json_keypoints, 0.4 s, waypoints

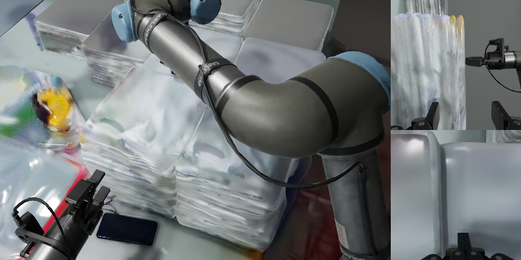R 514 -762 238, 0 0 -100, 0 -100 0, 0. L 516 -368 235, 0 -100 1, 0 1 100, 62. Camera 151 0 971, 24 -60 -76, -93 -37 0
{"right": {"points": [513.4, -762.3, 358.1, 514.0, -752.1, 238.1, 514.0, -772.1, 238.1]}, "left": {"points": [516.5, -247.6, 234.7, 516.2, -367.4, 276.3, 516.3, -367.9, 194.6]}}

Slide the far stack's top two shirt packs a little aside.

{"right": {"points": [514.0, -735.0, 352.5, 514.2, -724.7, 232.5, 514.1, -744.9, 232.5]}, "left": {"points": [516.6, -282.1, 231.3, 515.7, -402.2, 271.7, 516.0, -402.0, 190.5]}}
